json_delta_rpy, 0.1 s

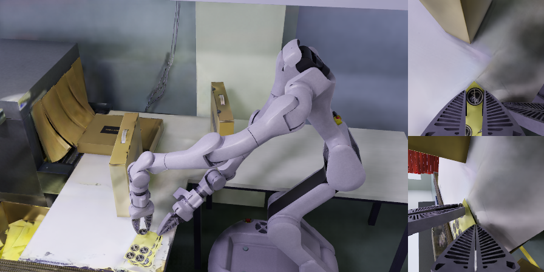R 522 255 15, 66 51 -55, -44 -34 -83, 0. L 594 262 33, 5 -8 -100, -84 -54 0, 36. Camera 168 1499 1398, 10 -82 -56, -99 -13 0

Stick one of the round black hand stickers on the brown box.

{"left": {"position": {"x": 0.5, "y": 0.5, "z": 3.9}, "grip": 0.29}}
